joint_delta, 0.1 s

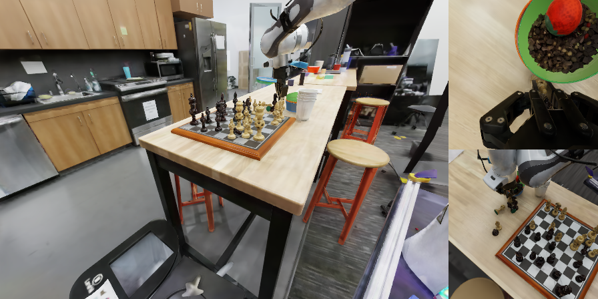R joints -28 39 -3 -77 -7 116 -77, 615 -391 47, -9 -12 -99, -76 65 -1, 21. Camera 152 424 271, 65 -58 -49, -67 -74 -3

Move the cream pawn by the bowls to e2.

R500500501502501493500480
